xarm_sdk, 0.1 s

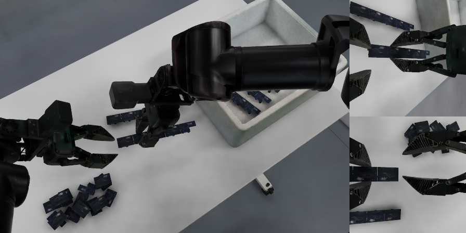R 496 -55 74, 13 40 -91, 95 -31 0, 26. L 503 20 89, -22 -70 -68, -95 30 0, 40. Camera 172 55 834, 38 -25 -89, -55 -84 0
right.set_servo_cartesian([496.0, -54.8, 73.7, -180.0, -24.7, 71.9])
right.set_gripper_position(230)
left.set_servo_cartesian([503.1, 19.6, 89.0, 180.0, -47.1, -107.3])
left.set_gripper_position(357)

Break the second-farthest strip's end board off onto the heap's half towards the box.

right.set_servo_cartesian([476.7, -53.3, 87.3, -180.0, -25.0, 72.2])
right.set_gripper_position(0)
left.set_servo_cartesian([503.0, 19.4, 88.9, 180.0, -47.2, -107.4])
left.set_gripper_position(369)
